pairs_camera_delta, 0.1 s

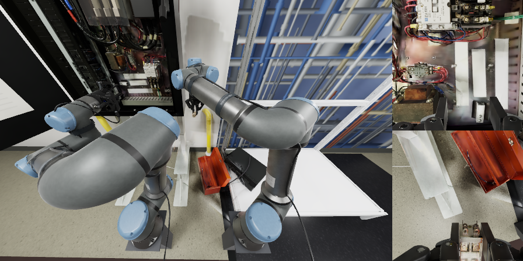R -7 -126 775, 1 77 64, 94 22 -28, 22. L -432 -225 608, 10 -64 76, 0 77 64, 42. Camera 1362, 0 -76 -64

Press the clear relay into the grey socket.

R: position x=+0 y=+0 z=+0 rotation rx=+0.1 ry=+0.0 rz=+0.1 grip=-12 | L: position x=+38 y=+3 z=+35 rotation rx=+0.0 ry=+1.6 rz=+0.9 grip=+1
